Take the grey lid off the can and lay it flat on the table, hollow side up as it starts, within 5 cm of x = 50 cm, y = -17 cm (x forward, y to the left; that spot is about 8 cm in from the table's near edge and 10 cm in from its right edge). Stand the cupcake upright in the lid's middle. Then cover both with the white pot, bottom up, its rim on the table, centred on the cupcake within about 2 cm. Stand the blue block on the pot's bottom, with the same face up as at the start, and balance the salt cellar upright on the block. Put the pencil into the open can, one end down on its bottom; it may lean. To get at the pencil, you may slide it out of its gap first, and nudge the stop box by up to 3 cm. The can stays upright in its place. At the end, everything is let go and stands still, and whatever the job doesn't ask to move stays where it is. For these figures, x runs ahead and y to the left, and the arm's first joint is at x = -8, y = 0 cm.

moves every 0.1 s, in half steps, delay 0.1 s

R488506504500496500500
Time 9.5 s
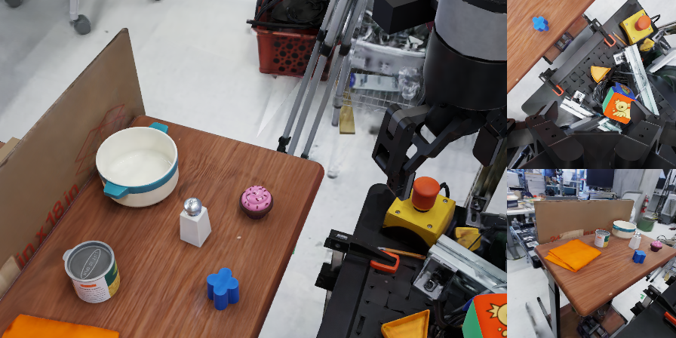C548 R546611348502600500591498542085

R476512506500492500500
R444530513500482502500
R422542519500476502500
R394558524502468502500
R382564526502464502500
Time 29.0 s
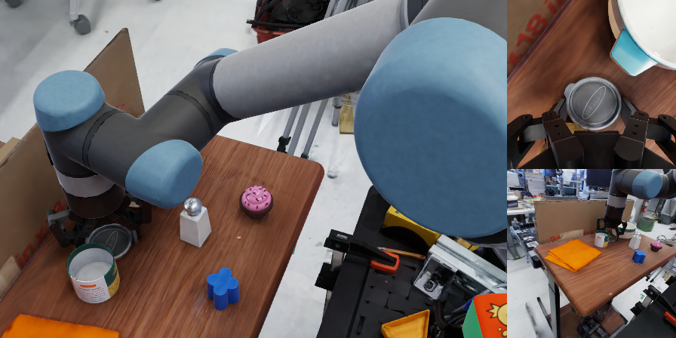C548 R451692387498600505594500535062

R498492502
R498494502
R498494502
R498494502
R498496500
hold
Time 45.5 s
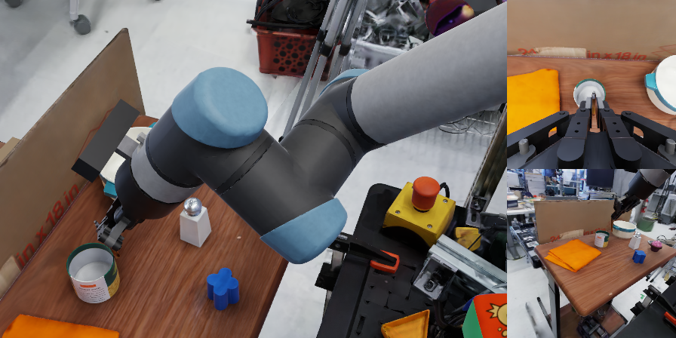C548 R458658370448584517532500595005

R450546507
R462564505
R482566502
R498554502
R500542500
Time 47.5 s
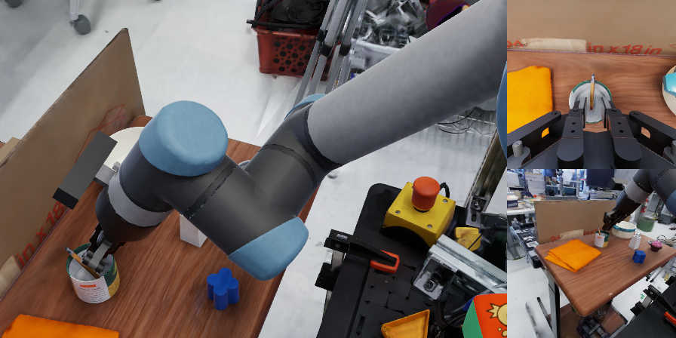C548 R454671373454588515532500595023

R619466574491500470511
R633480582491500470519
R633488582490500472510
R633498582491500470519
R633504580491502470510
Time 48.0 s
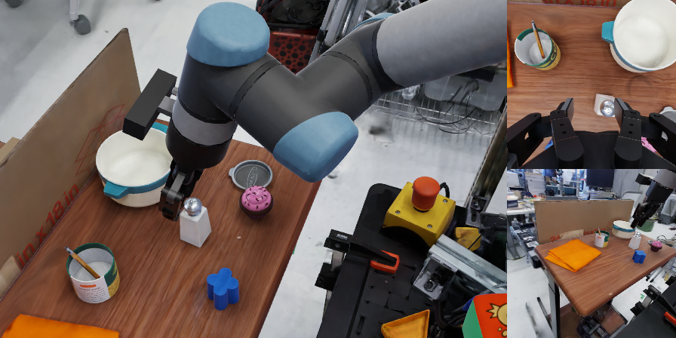C548 R482666390476597508532500595049

R617520572491500470515
R601534564491500470506
R559540537492500478506
R528540518496500486500
R502522504
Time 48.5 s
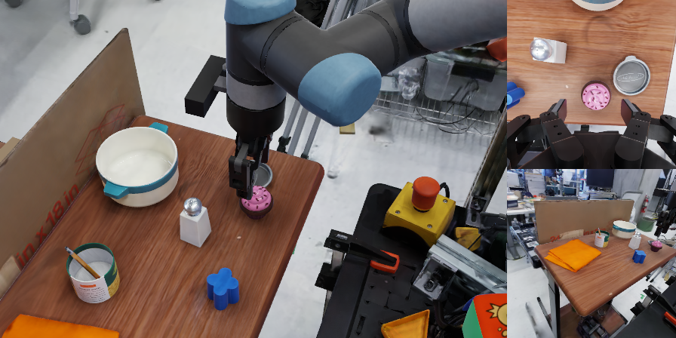C548 R504674403499600500532500595065

R500508504
R500496502
R498496502
R498496502
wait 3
R504510502
R506524504
R506544504
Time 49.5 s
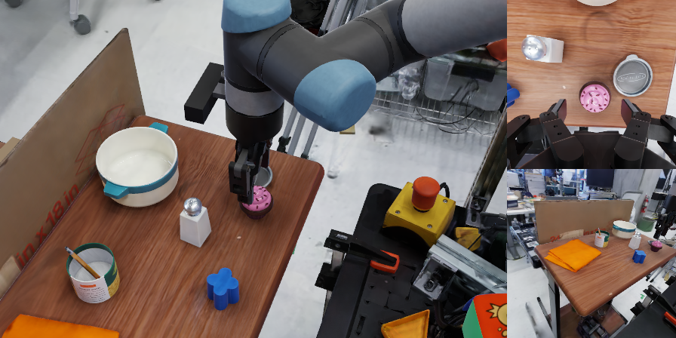C548 R504676403499600500532500595065

R504556502
R504554498
R504544498
R504526498
R502514498
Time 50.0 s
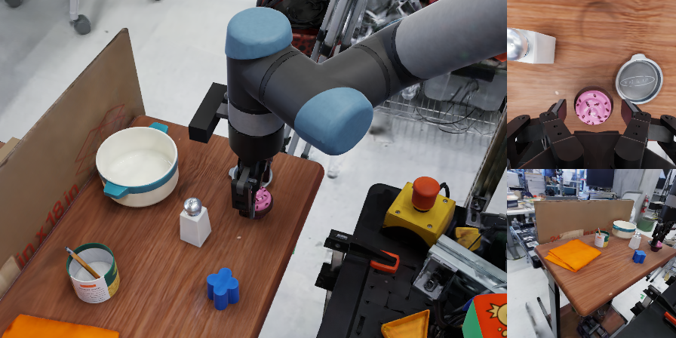C548 R504685404499600501532500595065

R504506498
R504506498
R502506498500500498460
R502504498500502498460
R502502498500500500460
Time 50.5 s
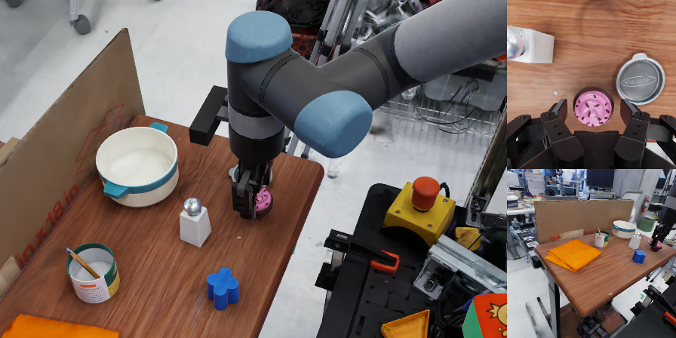C548 R505686404500600501532500595056

R500502500498500500460
R500502498498500500460
R500502498498500500460
hold
hold
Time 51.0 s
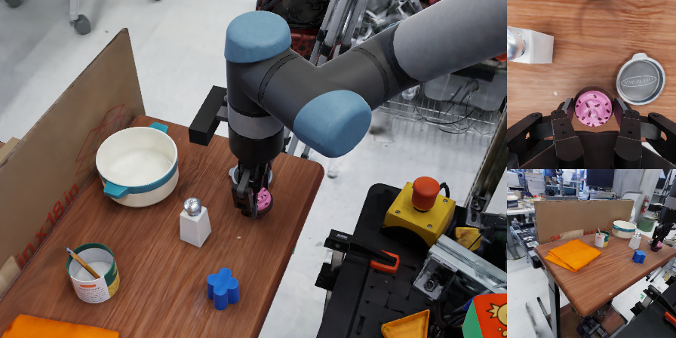C548 R504686404500600500532500595047

hold
hold
R502488498
R502476498
R500456514
R497444530
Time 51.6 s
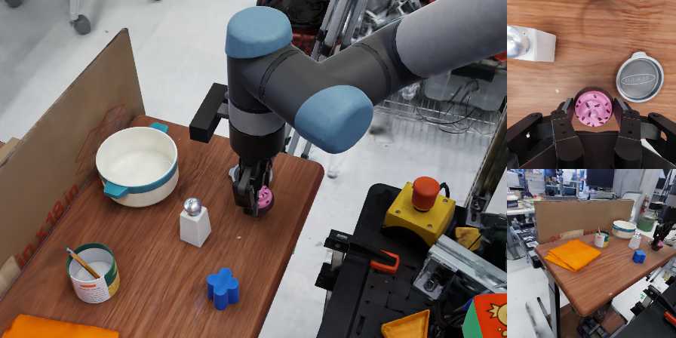C548 R505684404500600500532500595047

R495460562
R493484582
R493506572
R495512548
R498510518
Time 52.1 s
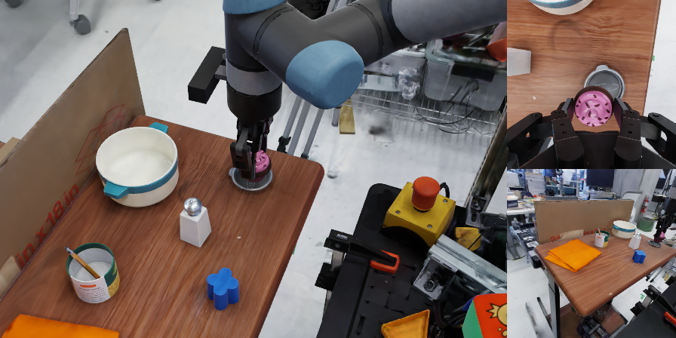C548 R504679417500600500532500595047

R498504510
hold
hold
R498506510
R498512516
R498520518
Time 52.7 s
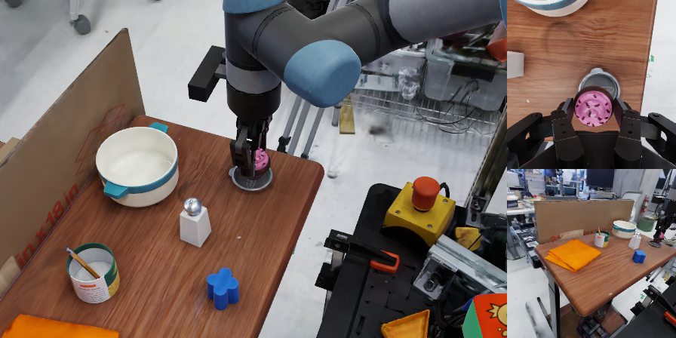C548 R504680419500600500532500595047

R498524514
R500522508
R500518504
R500510500
R500508500
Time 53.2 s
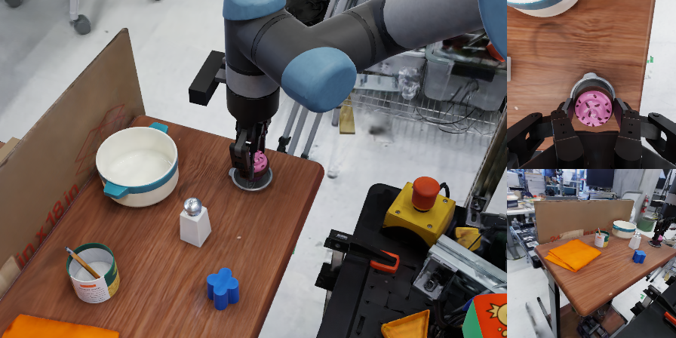C548 R503684421499600500532500595047

R500504500500500500515
R500504500500500500515
R500502498500502500515
R500502498500500500511
hold
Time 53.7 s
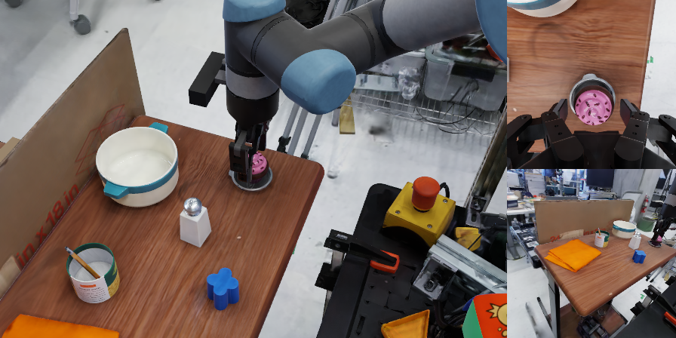C548 R503685421499600500532500595062

hold
hold
hold
R500488498496510498500
R500476498490520496500
R486456510478548490500
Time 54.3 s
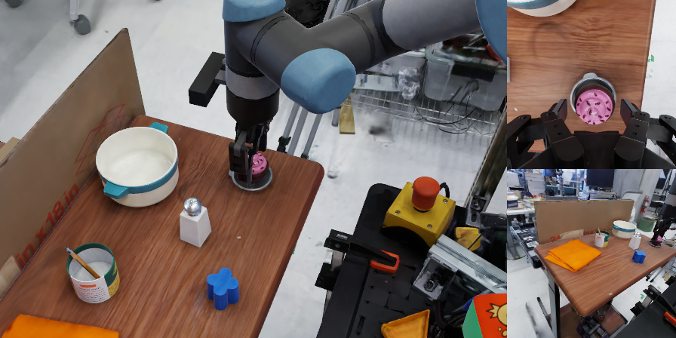C548 R503684421500600498535501594063

R472442520468570485500
R447442537460588483493
R435454543458590483493
R421466555456590483491
R417472559456590481500
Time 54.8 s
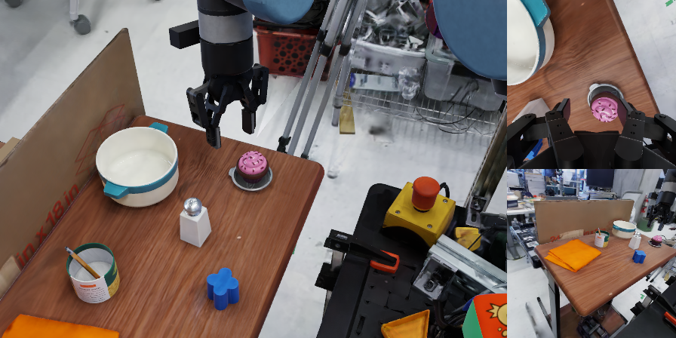C548 R492673427502594466585517550056

R413478560456592481494
R413484558458592481500
R419492551458590481495
R423500543458586483500
R450510523468564487500
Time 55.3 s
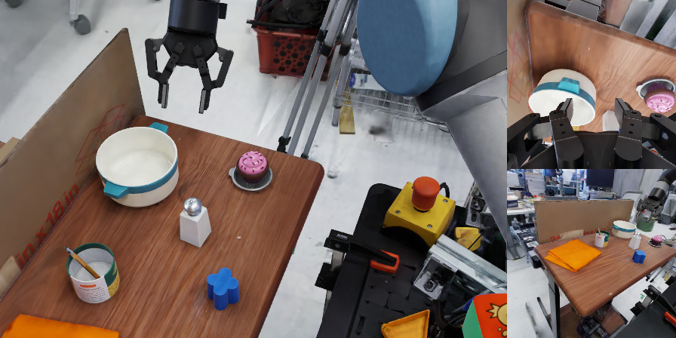C548 R474670438483581443598509484049

R472516508478544492500
R494512498492520496500
R498504500496510498500
hold
R500496504
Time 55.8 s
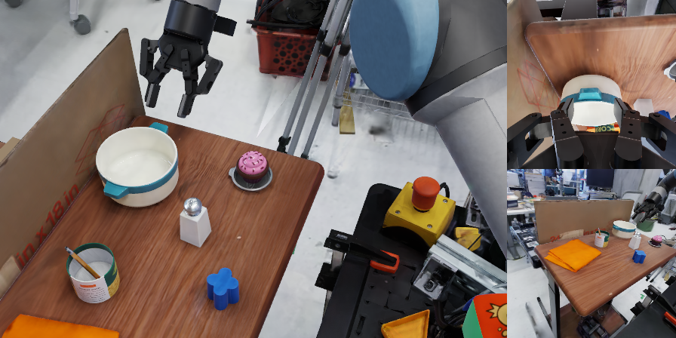C548 R469673440472574439591500458048

R500498504
R500496504
R502498502
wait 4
R494506498502498500500
R490514496502496500500
R486530490
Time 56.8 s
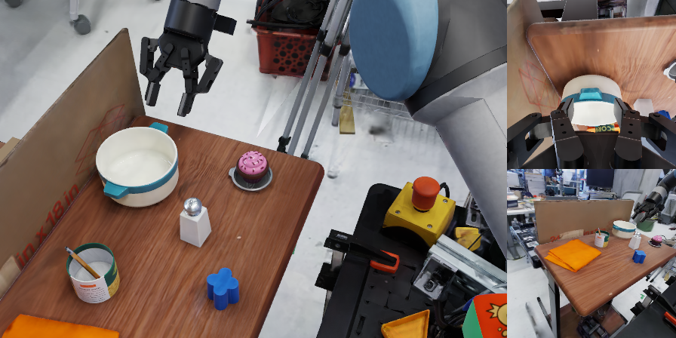C548 R469673440472574439591501458048

R486540484
R490540482
R492532484
R496520490
R496512492
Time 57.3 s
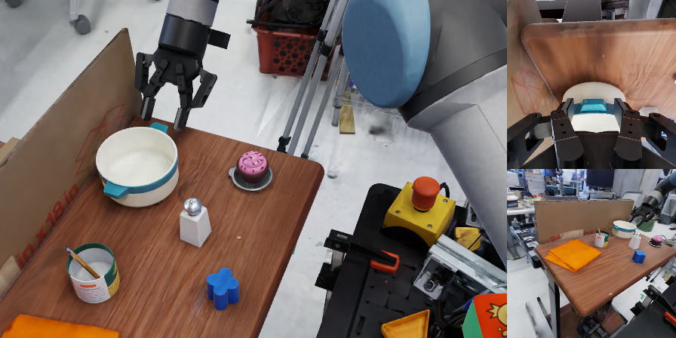C548 R466679438472575440591501459048

R500508494
R500508494
R500506496498498500460
R498504498498498500460
R498504498498500500460
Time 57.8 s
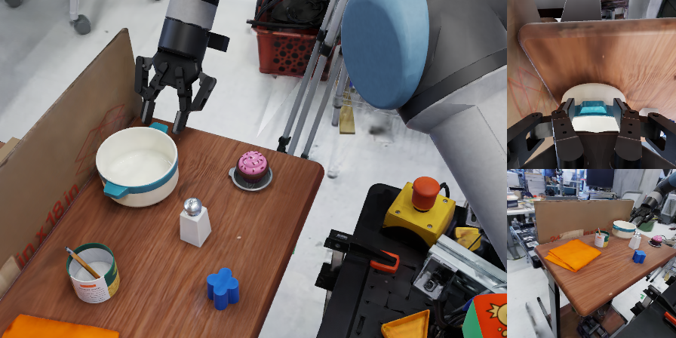C548 R467680437473574439592501460039

R500502498500500500469
R500500498500500500470
R502500498500500498470
hold
R502486500
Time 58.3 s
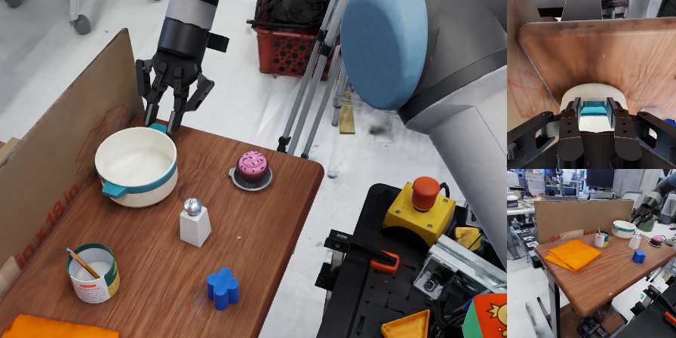C548 R466680437472574439591500459030

R500472500
R500446502520496496490
R500428502540494493490
R502402504566490489490
R502386506576490487490
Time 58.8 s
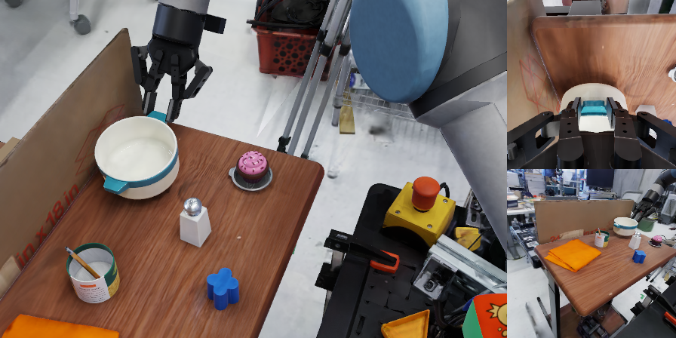C548 R467671437477584450592503462030

R508384504582488485490
R512390502582490483490
R528414494582488483490
R540430489584488485490
R558458481582488485490
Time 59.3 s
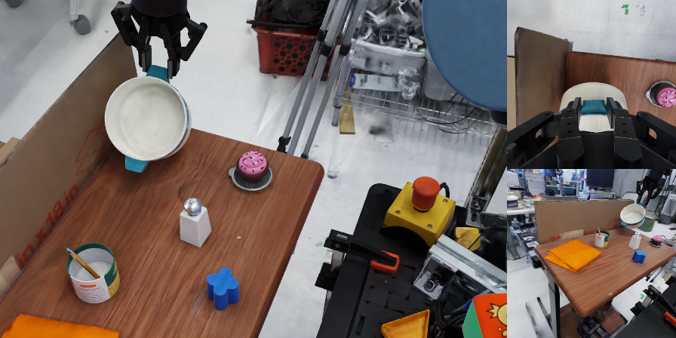C548 R470650438490599510596512476030

R566470477582490485490
R575492471576490485490
R577502469570490487490
R577512471564490489490
R573514471560492489490
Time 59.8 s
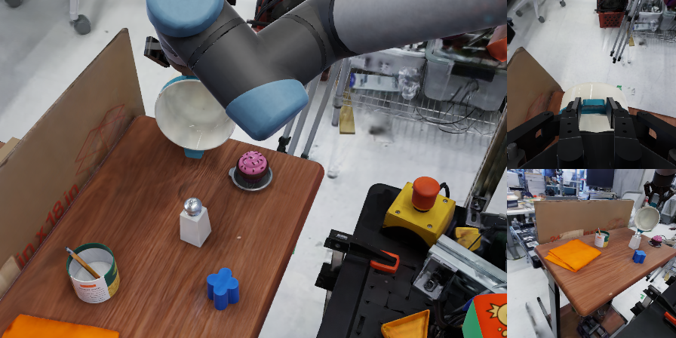C548 R486647432497577564599511492030

R566518473556492489490
R562522475554494489490
R554526479552494489490
R550530479550494489490
R532532487540494491490
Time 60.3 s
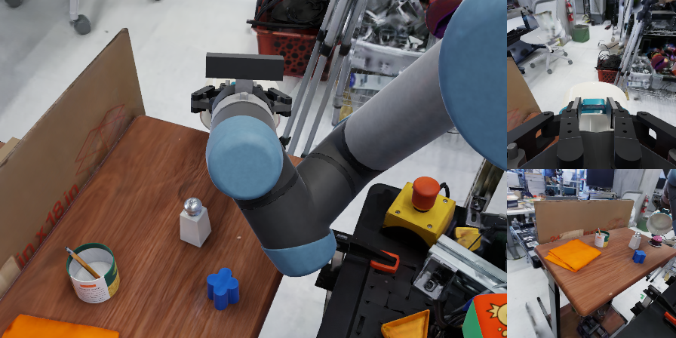C548 R501652426497538593600504502030

R518532492530496493490
R504518498516498496490
R500508500506498498490
hold
hold
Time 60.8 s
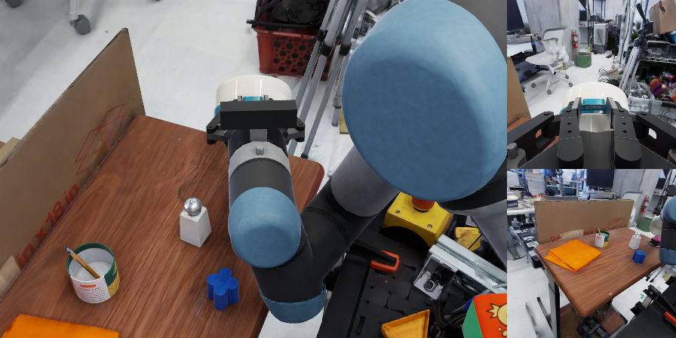C548 R503656425496525597600501504030

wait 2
R498504490
R496508478
R499514468
R501518464496500500490
R503524458492500500490
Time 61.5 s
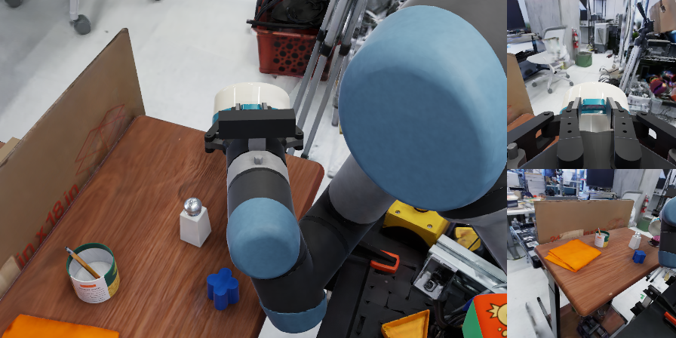C548 R503658421496525597600501504029

R501528454488500500490
R501534450486500498490
R501538450484500498490
R503544450484500500490
R503548454482500500490
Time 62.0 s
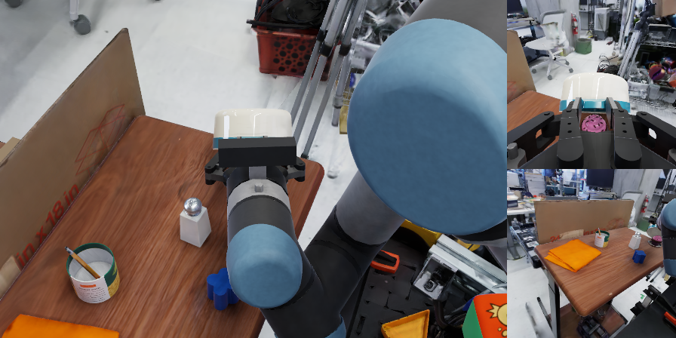C548 R503665411496535594600500504029

R501556462482500500490
R501560470482500500490
R500564480482500500490
R500566484480500500490
R500560490482500498490
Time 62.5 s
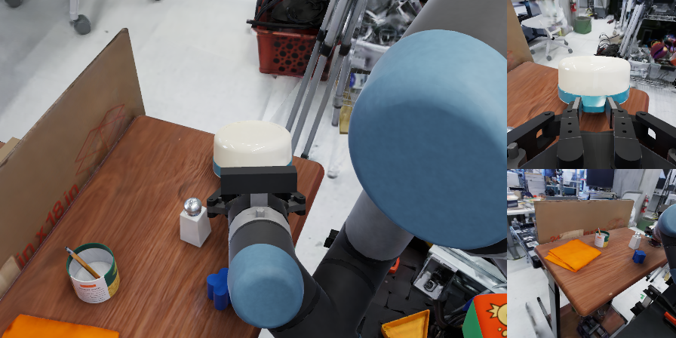C548 R504677404496547588600501504028

R500554494484500498490
R502540498490500498490
R500532500492500500490
R500518500
R500510502
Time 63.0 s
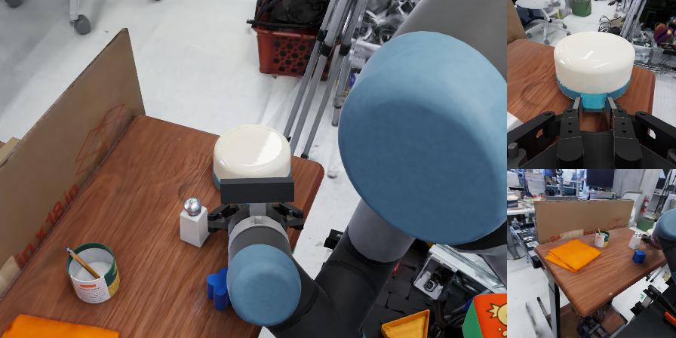C548 R504687403497556583600501504028

R500504500
R500504500
R500504500500500500514
R500504502500500500514
R500502502500500500514
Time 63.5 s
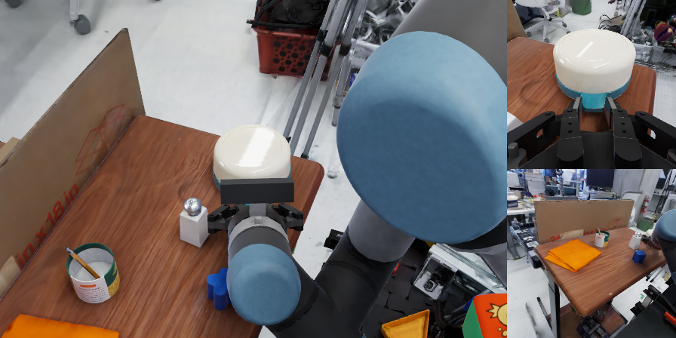C548 R504687403497556583600501504031

R500500502500500500508
hold
hold
R500494490492496498500
R498486482486492496500
R491472454466482489506
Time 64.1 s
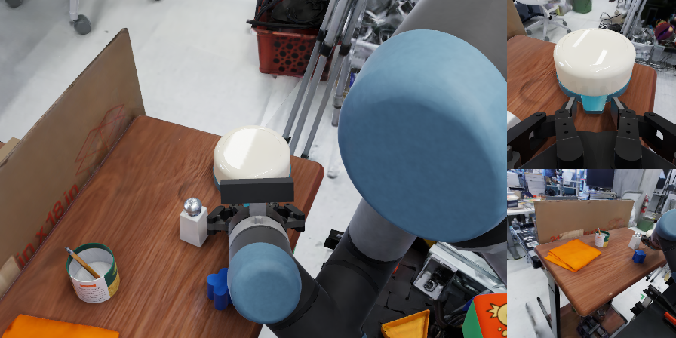C548 R504687401496559580600499506041

R481462432452474485506
R474456410440468481509
R470458405440466481500
R470460401438466481508
R468462401436466481505
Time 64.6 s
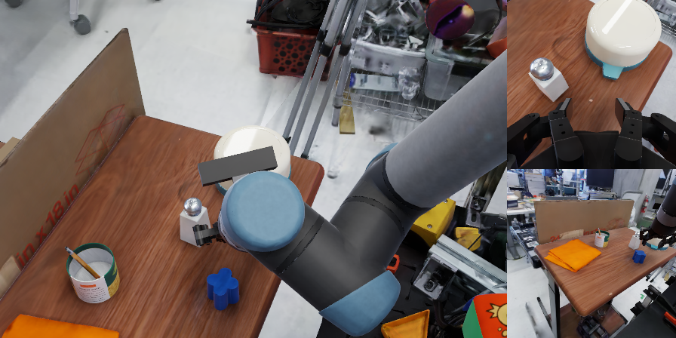C548 R498679382492588546595493531052

R470470407434466481508
R469480415434464481500
R481498446450472485500
R488510472468480489500
R498512494486492496500
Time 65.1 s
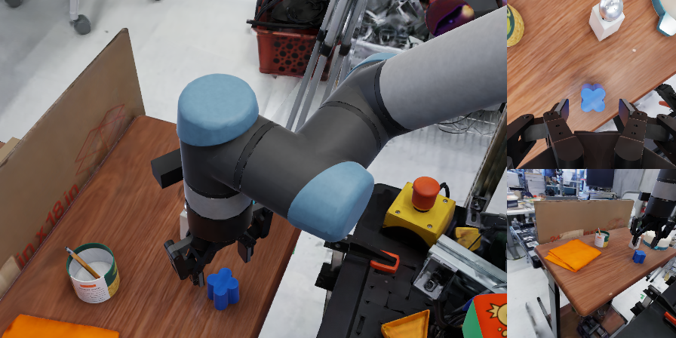C548 R493676367498600504585499553059

R498504500494498498500
hold
hold
hold
hold
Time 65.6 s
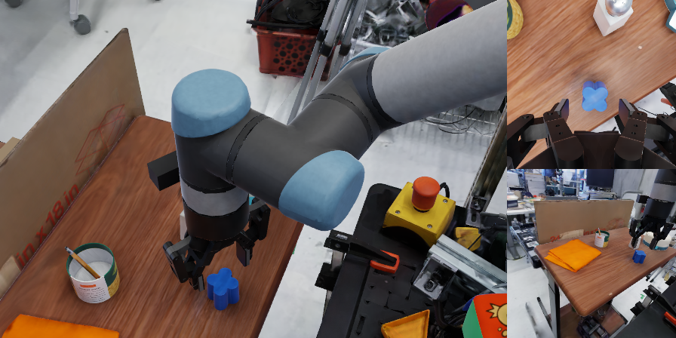C548 R493677366500600500583500555059

R502512500500502500500
R502524500500506500500
R504544500500506500500
R502554500500506500500
R504550500
R502540498
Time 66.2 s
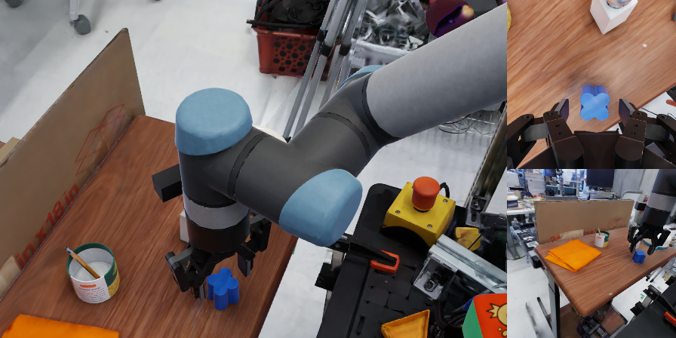C548 R493685366500600500585500552059

R504520498
R502512498
R502502498
hold
R502500498500500500460
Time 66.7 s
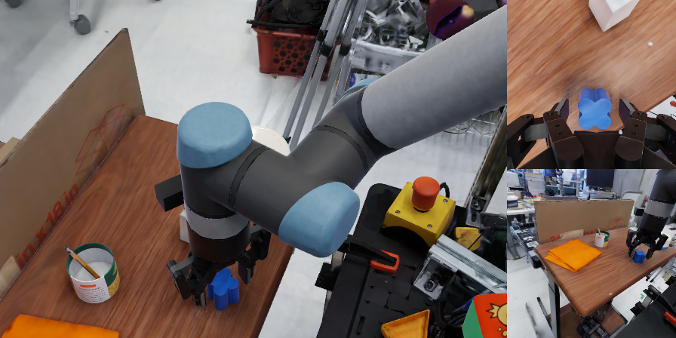C548 R493688366500600500586500552059

R502500498500500500460
R502500500500500500460
R500498500500500500460
R500498500500500500466
R500498500500500500466
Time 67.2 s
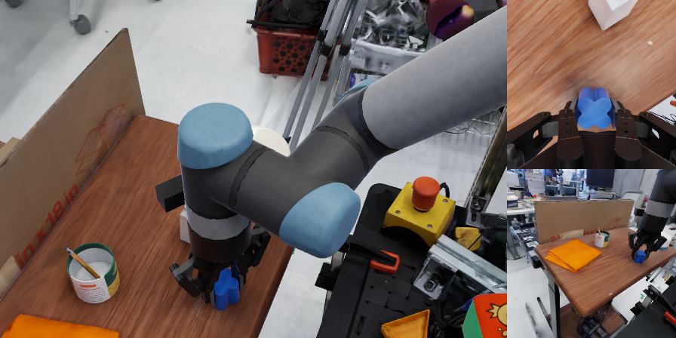C548 R493688366500600500586500552034

R500484500500500500466
R500472500
R504440522
R505420544
R513416586
